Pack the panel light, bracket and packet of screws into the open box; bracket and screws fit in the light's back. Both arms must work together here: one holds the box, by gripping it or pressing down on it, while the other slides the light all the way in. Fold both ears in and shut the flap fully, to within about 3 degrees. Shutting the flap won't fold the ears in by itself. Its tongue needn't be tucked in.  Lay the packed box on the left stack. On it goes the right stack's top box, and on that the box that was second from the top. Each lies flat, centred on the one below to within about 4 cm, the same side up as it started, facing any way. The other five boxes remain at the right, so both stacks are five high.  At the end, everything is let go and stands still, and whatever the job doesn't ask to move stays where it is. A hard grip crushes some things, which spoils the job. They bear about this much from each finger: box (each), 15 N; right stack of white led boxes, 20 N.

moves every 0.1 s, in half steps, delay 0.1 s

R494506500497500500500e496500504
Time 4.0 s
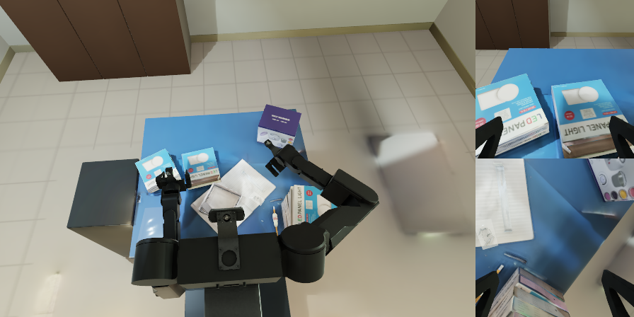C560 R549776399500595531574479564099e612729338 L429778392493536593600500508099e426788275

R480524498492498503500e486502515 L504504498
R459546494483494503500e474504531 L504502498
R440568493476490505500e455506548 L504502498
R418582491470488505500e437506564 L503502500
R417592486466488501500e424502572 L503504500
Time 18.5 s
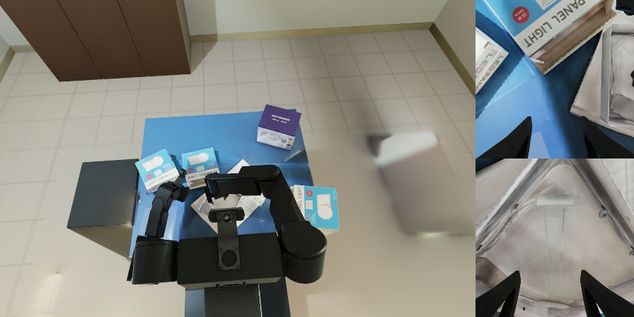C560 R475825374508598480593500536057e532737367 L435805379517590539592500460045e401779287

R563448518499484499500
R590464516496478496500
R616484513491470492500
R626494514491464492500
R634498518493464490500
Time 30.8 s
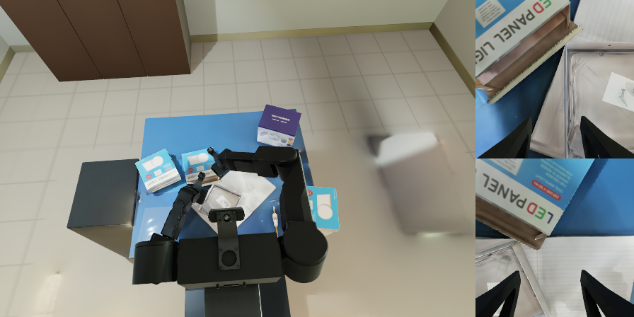C560 R481808412483597519572499569057e546720374 L457817381520588543590500457045e410782291

R518500545510508512500 L515564490
R513508518503506506500 L504554490
R513512501 L502548489
R511516494 L502536489
R510514493 L504528487
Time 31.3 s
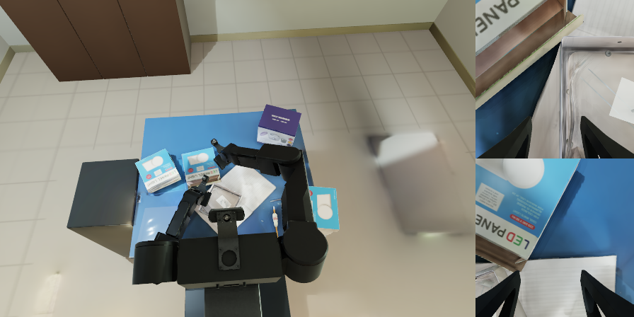C560 R482806419478594525574499568057e549720374 L459825381520588542591500457045e412783291

R510514493 L502518489
R510514493 L504514487
R510512495 L505514489
R507506498 L505514489
L504514487
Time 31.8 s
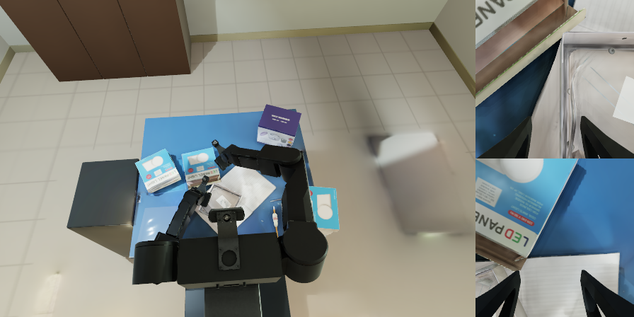C560 R483807418478595524574500567057e549721373 L459827381520588542590500457045e412783291

L501510490
L498508493
L499504499
hold
hold
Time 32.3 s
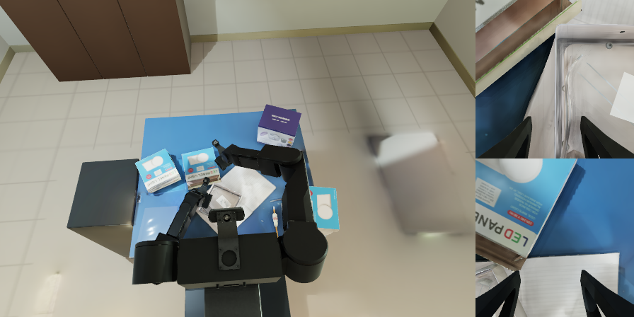C560 R483807418478595524574500567057e550721373 L459828380520589541590499457045e412783291

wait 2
R500500500500500500523 L499500499501502501460
R500500500500500500523 L497500500501502501460
R497502500501500501513 L500500500500500500469
R496502502 L499498501500500500489
R482508502506500503500
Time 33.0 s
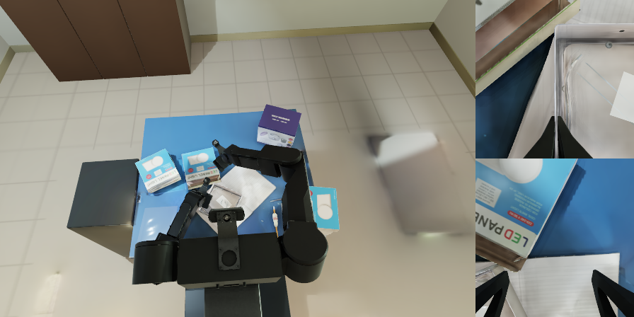C560 R483808418478594524574500567079e549721373 L460828380520589542590500457002e412783291

R468512505510502507500
R443522502514502511500 L499496501
R418528497517502514500 L499496501
R396532491519500515500 L500486500
R394532493520500516500 L500478497
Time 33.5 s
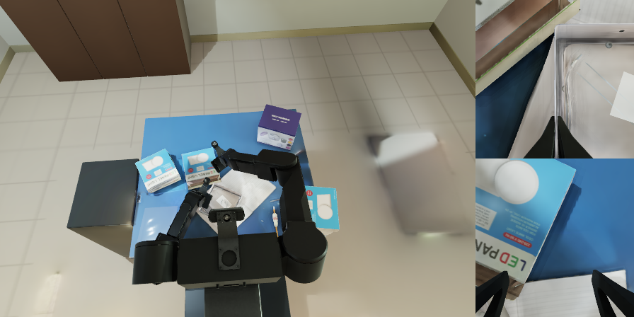C560 R476813422472589537578498563079e545727372 L460828380520589541590500457002e412783290

R418534497516502512500 L494468492501494499498
R441534499512502508500 L490460490504488498498
R463532501507500504500 L480460489506476497498
R474530498 L470464491507468498498
R483524495 L464474486507460498498
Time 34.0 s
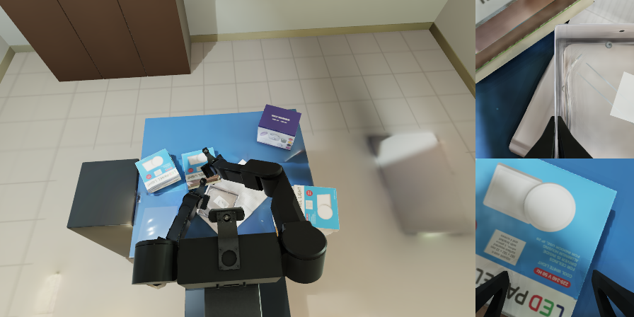C560 R464823422466582547579497561079e533737367 L453824376511590542596501472002e414784285

R484522491 L470482483507456496498
R483518492 L473486482505454494498
R484520493 L468486487506454497498
R482518502 L474484498506458497498
R482516508 L479486505506464497498
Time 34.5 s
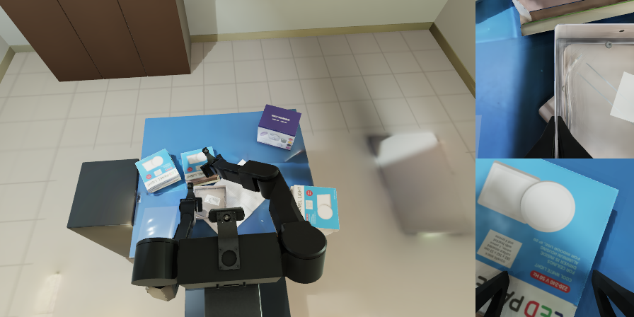C560 R462824425464580548578498562079e529738366 L443824370493590544599502512002e422787276

R483516509 L483488515506476497498
R488516507 L486492520504484498498
R492518500 L489494523503490500498
R496520493 L495492528506496500498
R497520486 L498488526506498500498
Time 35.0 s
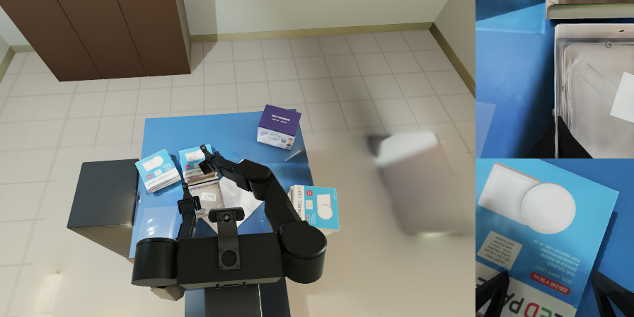C560 R460823429464580548578498562079e522738365 L440825371488589544597501524002e427788276

R498522482 L499486518
R498522482 L501486517
R498522482 L501486517
R497522480 L501486517
R497522480 L501486517
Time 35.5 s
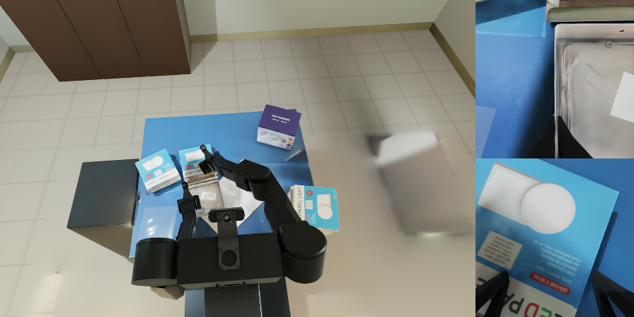C560 R460824429464580548578497562079e522738365 L440825372488589544597501524002e427788277

R497522480 L502488513
R497522480 L502492507
R497522480
R497522480
R497522480
R497522480
R497522480
R497522480
R497522480
R501522482 L496498504
R504522481 L490498505
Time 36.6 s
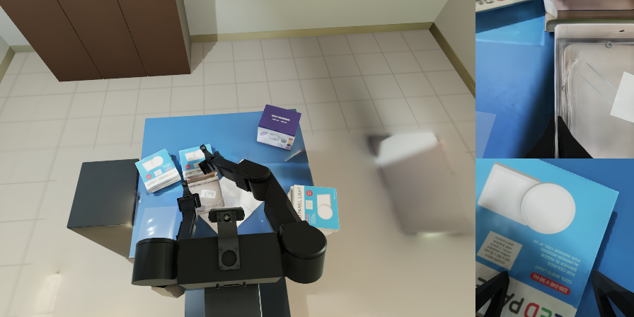C560 R460824429464580548578497562079e522738365 L440823374488588545597500525002e427788278

R504522481 L483500512499498499498
R505522483 L479502519493498499498
R505522483 L481504526487498496498
R505522483 L485508530484500496498
R505522483 L484520523484500496498
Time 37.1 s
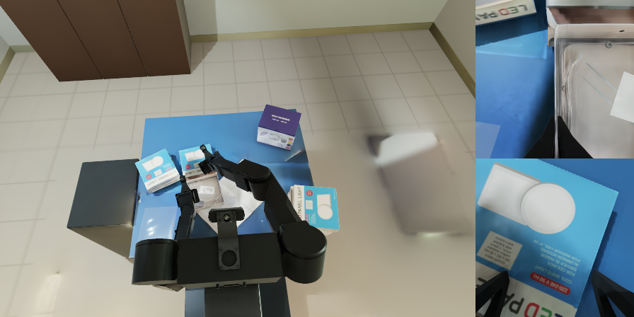C560 R460823429464580549578497562079e522738365 L438821379489590542597499526002e427788284

R505522483 L485528516486500498498
R505522483 L486540500487500499498
R505522483 L489546495490500499498
R505522483 L488550486489500500498
R505522483 L490548482487498499498
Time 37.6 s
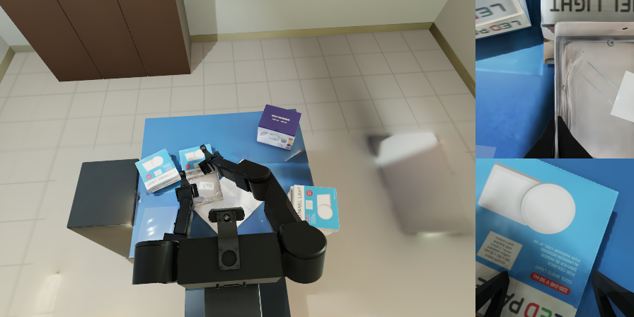C560 R460824429464579549578497562079e522738365 L438824385491592539597499525003e426788290

R505522483 L491540480489498500498
R505522483 L491534480489498500498
R505522483 L491530480492500500498
R505522483 L492530482492500500498
R505522483 L492530479492498500498
R505522483 L492530479490498499498
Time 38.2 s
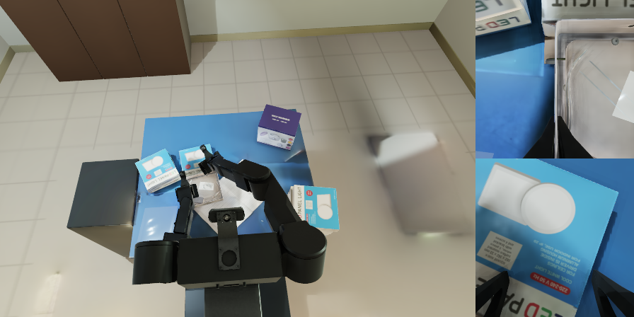C560 R460824429464579549578497562079e522738364 L437825385491592538597499525003e426787291

R505522483 L494524483492500500498
R505522483 L492520485493500502498
R505522483 L495514487
R505522483 L495510490
R505522483 L498508490
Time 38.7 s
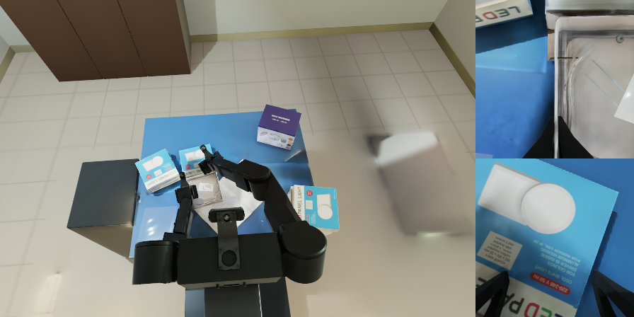C560 R460824429464579549578497562079e522738364 L437827384491593535597499526003e426787291

R505522483 L500506492
R505522483 L500504494
R505522483 L501504496
R505522483
R505522483
R505522483
R505522483
R505522483
R508522483 L500502503
R508522483 L499502507
R509524484 L496502516
R511524486 L494500524
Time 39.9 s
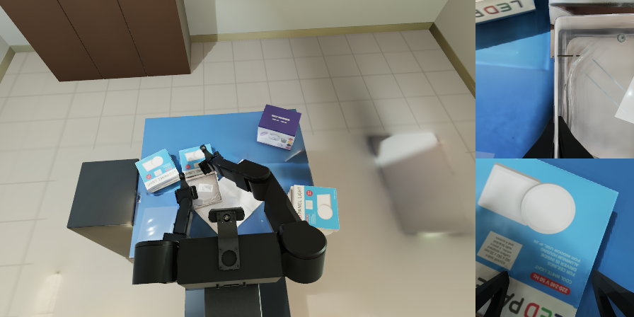C560 R460824429464579549578497562079e522738365 L436828383491593534597500526003e425787291

R512524484 L493500534503500500497
R512524484 L493498540
R512524484 L491498541
R511524483 L490498543
R511524483 L487496551506498503496
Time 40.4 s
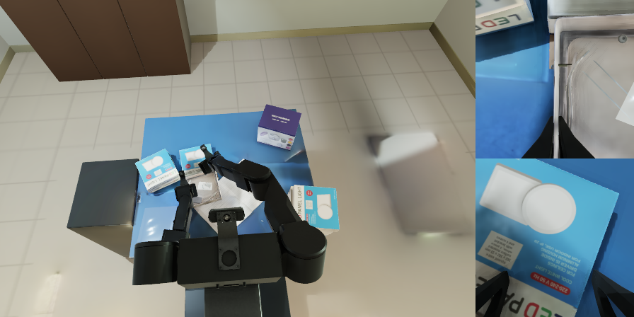C560 R460823429464579550578497562079e522738365 L435829386491594534597500525004e425787294

R509526481 L488496560509498503496
R508524480 L488494565511498502496
R500500500500500500500 L500500500500500500496
L500500500500500500495
L503498500
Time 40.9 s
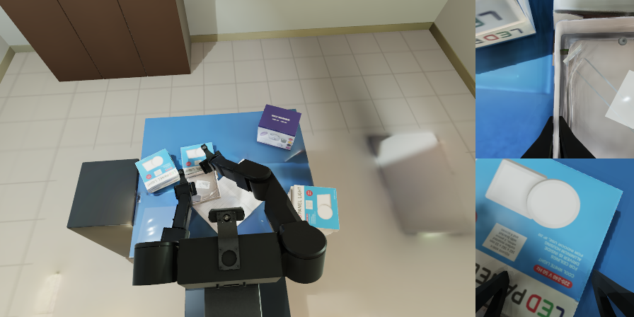C560 R461823430464579550579497561079e523738365 L434829388490593536597500525005e425786295

L502498504
L503496506
L502496504
L502496504
L502496504
L502496504
R503508494 L504490504
R505514491 L503484503501502499496
R509520487 L504470504501504499496
R512526484 L502456507504506498496
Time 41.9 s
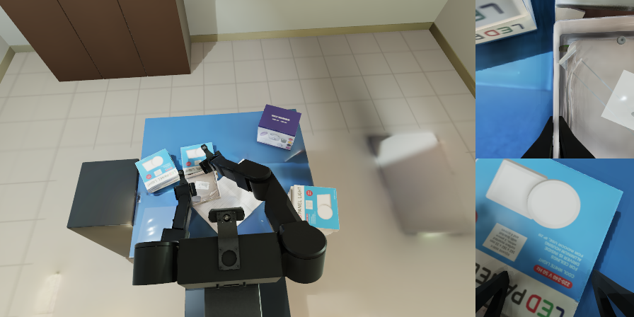C560 R461823430463578551579497562079e523738365 L434829387491594534597501525005e424786294

R512524484 L507448510506506497496
R512524484 L509446508507506498496
R512524484 L513454507506506497497
R512524484 L516460507506504497500
R512524484 L515472517504502496500
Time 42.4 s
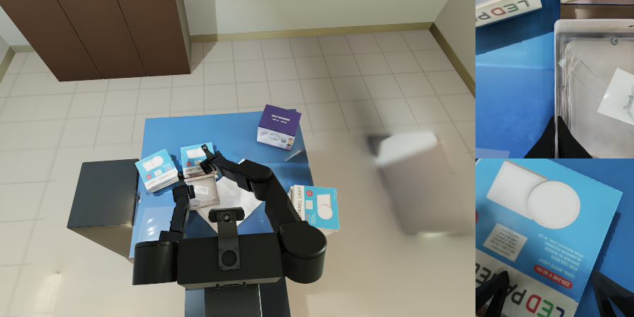C560 R461823430463577551579497562079e523738365 L433827382492596528598501522002e422786292

R512526484 L513482521501504496500
R512526484 L512490525498502496498
R512524484 L508494529
R512524484 L509494531
R512524484 L511492529504502498498e492494526
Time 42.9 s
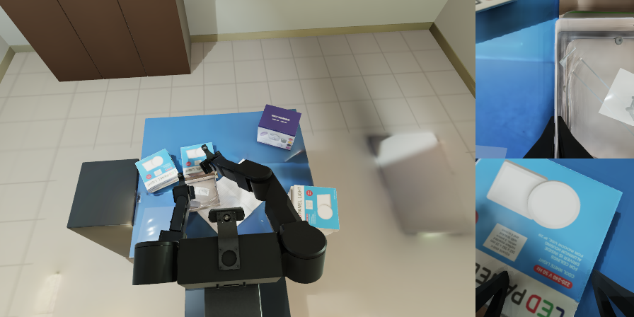C560 R461823430463577551579497561079e523738365 L434829381494597524598501522003e422786293

R512524484 L511488529e491494524
R512526484 L511488527504504498498
R511526483 L509486525506502497498
R512524484 L511486527506502497498
R511524483 L511486527506502497498
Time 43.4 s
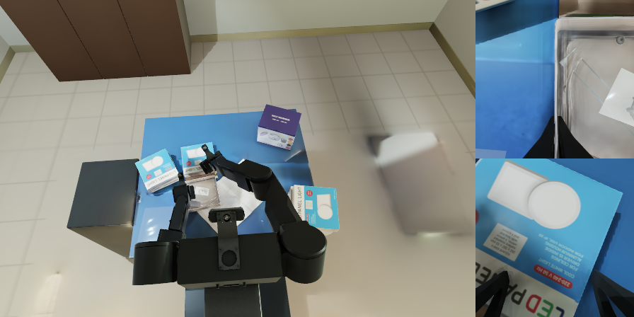C560 R461823430463577552579497561079e524738365 L434829381494597523598501521003e420785294

R512524484 L511486527507502498498
R512524484 L511486527507502498498
R511524483 L512486525506502497498
R512526484 L512486525
R511524483 L512486525506502497498
R512524484 L511486527507500498498
R511526483 L511486527507500498498
R512524484 L509486525
R512524484 L509486525
R511526483 L509484528504502498498
R511526483 L511484532
R512526484 L514482538500502497498
R512526481 L515478542498502496498
R511526483 L514478549500502497498
R511526483 L514476552503502497498
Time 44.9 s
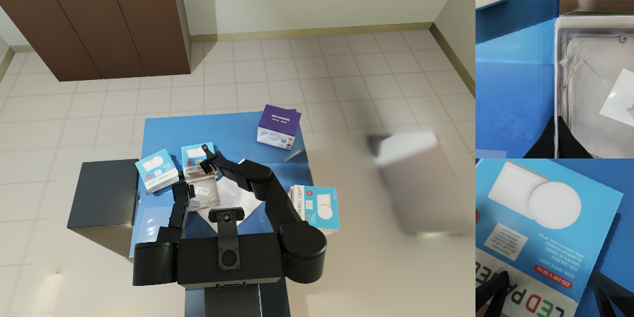C560 R461823430463577552579497561079e524738365 L434830382495598518598501521003e420785297

R509526481496500496500 L517476552506502497498e494486547
R506526479494500497500 L517476549508502497498e493486543
R506526479494500497500 L513478539507504498498
R508526480496500496500 L511476529507502498498
R506526479496498496500 L508476527507502498498
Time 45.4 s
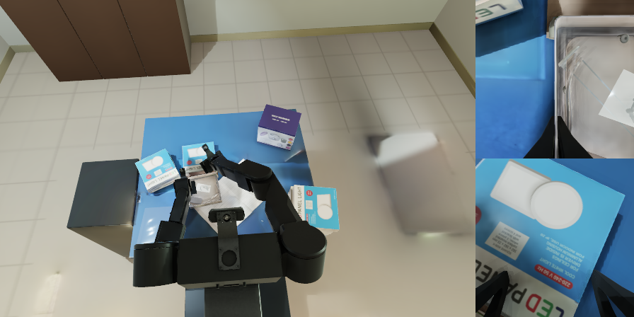C560 R461823431463577552579497561079e524738365 L436829386497599517598500521002e419783302

R506526479494498497500 L509478525507502498498
R506526479494500497500 L508478527507502498498
R508526480494500497500 L508478527507502498498
R508526480496500496500 L508478524506502500498
R508526480496500496500 L506480520506502500498
R506526479494498497500 L505482515
R506526479494498497500 L505488510
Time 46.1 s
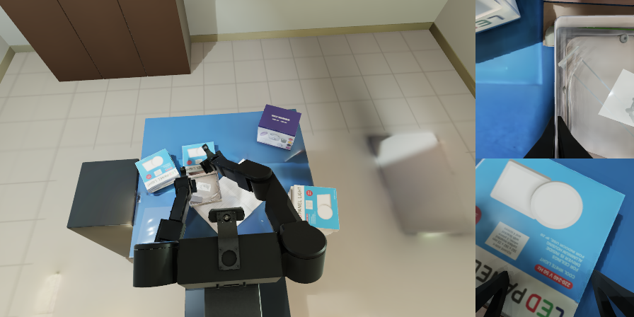C560 R461823431463577552579497561079e524738365 L436828388497598517598500520002e419783304

R508526480496500496500 L504490507
R508526480496500496500 L503492506
R506526479494498497500 L502492504
R506526479494498497500 L500494503
R508526480496500496500
R508526480496500496500
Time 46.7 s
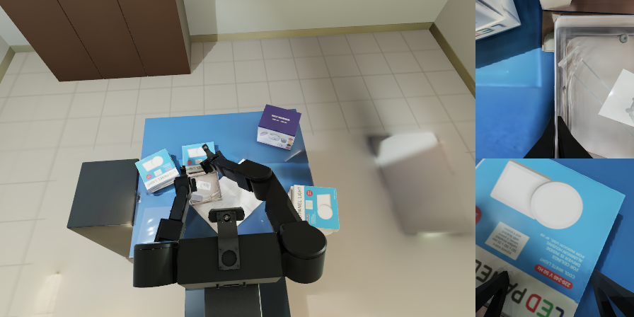C560 R461823431463577552579497561079e524738365 L436827389497598519598499520002e419783304

R506526479494500497500
R509526481494498497500 L496500502500502500498
R512526484494498497500 L490502502500506500498
R512526484496500496500 L487508502500506500498
R511526483496500496500 L480514501499504501498
R509526481496500496500 L486518498501502501498
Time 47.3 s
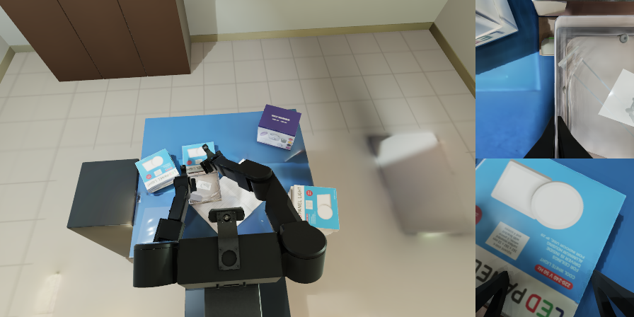C560 R461823431463577552579497561079e524738365 L436827390498598520599499515002e418783304

R509526481496500496500 L493518496504500501498
R509526481496500496500 L495516490511500502498e485502478
R509526481496500496500 L495516485519500504498e485504464
R509526481494500497500 L495514479520500505498
R509526481496500496500 L497514480519498504498
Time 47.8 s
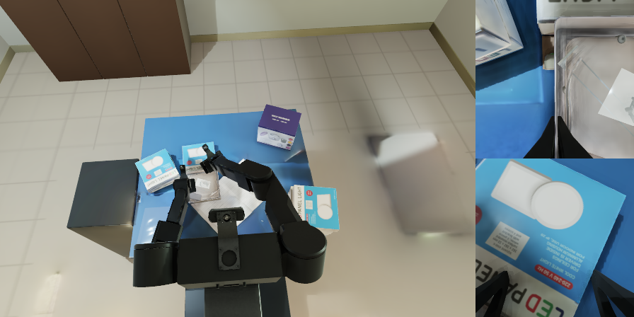C560 R461823431463577552579497561079e524738365 L435827392496594534599499514002e416782301

R509526481496500496500 L498514482504500501498
R509526481496500496500 L497514483489500500498
R509526481496500496500 L494512489484500499498
R509526481496500496500 L491508497487498499498
R509526481496500496500 L490504502493498502498
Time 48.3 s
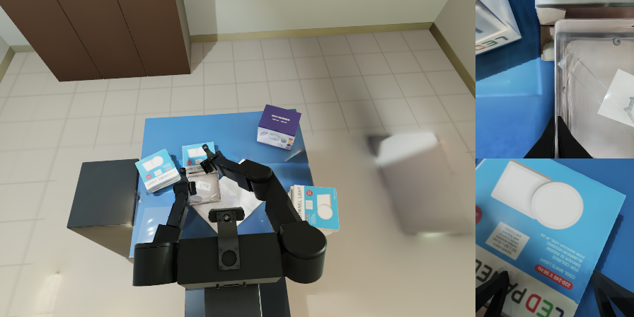C560 R461823431463577552579497561079e524738365 L435828390496594534599499514002e416783298

R509526481496500496500 L492508500
R509526481496500496500 L494512495
R509526481494500497500 L494512495
R509526481496500496500 L494510495
R511526483496500496500 L496508496
R509526481496500496500 L496506496
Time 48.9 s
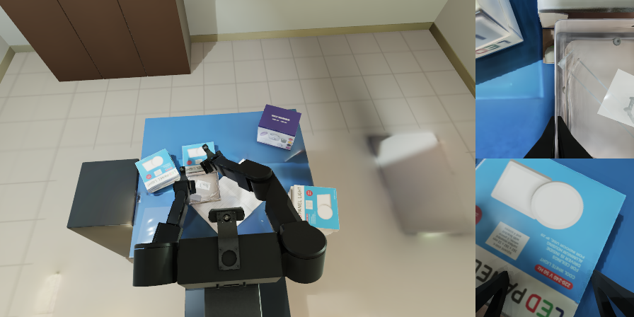C560 R461823431463577552579497561079e524738365 L435828390496595532599499515002e416783300

R509526481496500496500 L497504497
R509526481496500496500
R509526481496500496500
R509526481496500496500
R509526481496500496500
R509526481496500496500
R511526483496500496500 L497500500497500500498
R511526483496500496500 L499500501496500499498
R511526483496500496500 L497498506493500499498
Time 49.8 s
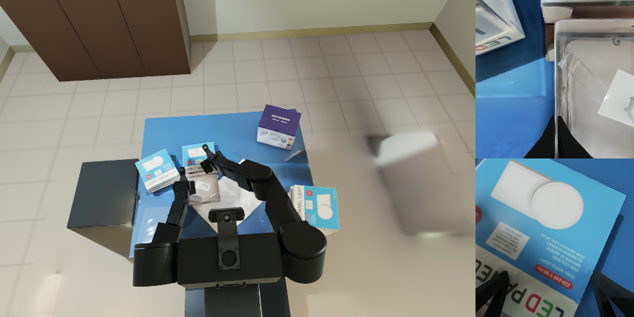C560 R461823431463577552579497561079e524738365 L434829390496595531599500515002e416783300

R511526483496500496500 L496496510489500498498
R511526483496500496500 L498496511487500496498
R511526483496500496500 L496496510487500496498
R511526483496500496500 L497498509490500499498
R511526483496500496500 L497500506493500499498e485486522
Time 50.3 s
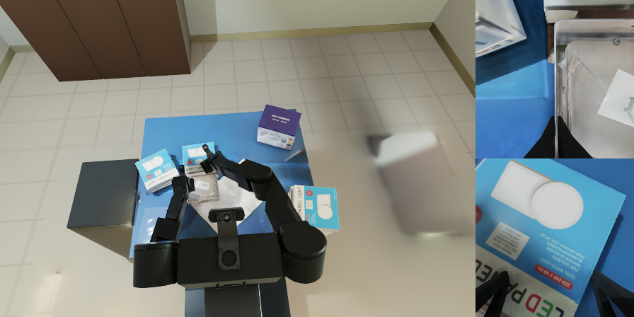C560 R461823431463577552579497561079e524738365 L433828391497598521599500515002e415781305

R512526484496500496500 Le485490513
R512526484496500496500
R512526484496500496500
R512526484496500496500 L504502498
R512526484496500496500
R512526484496500496500
R511526483496500496500
R511526483496500496500
R511526483496500496500
R511526483496500496500
R511526483496500496500
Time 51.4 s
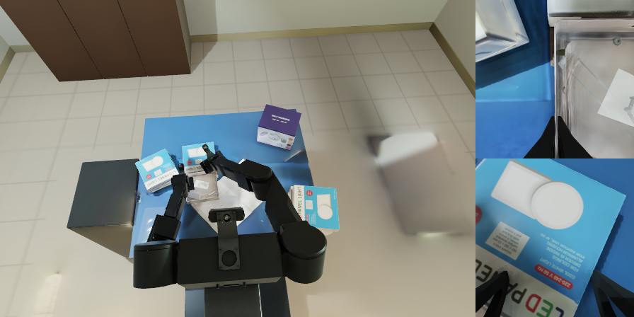C560 R461823431463577552579497561079e524738365 L433828392497598519599500515002e413780307

R512526484496500496500
R512526484496500496500
R511526483496500496500 L499502501
R511526483496500496500 L499502504
R511526483496500496500 L499504510501500501498
R511526483496500496500 L498504514
R511526483496500496500 L496504519503500503498
R511526483496500496500 L495502526506500503498
R511526483496500496500 L495502531509500503498e494490521
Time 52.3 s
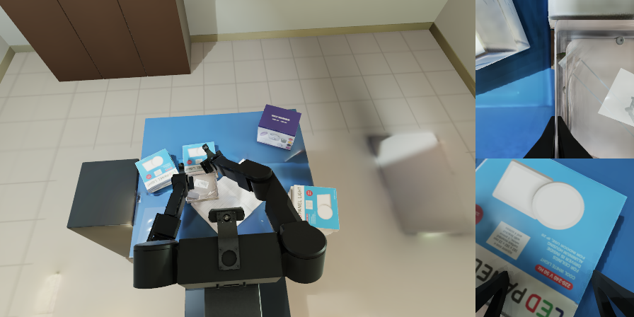C560 R462823431463577552579497561079e524738365 L432829394496598520599501514003e413779310

R509526481496500496500 L497500533509498503498e494488521
R509526481494500497500 L495498531506500503498
R511526480494500497500 L491500533507500501498
R509526481496500496500 L490498540508498500498
R511526483496500496500 L487498543507498501498
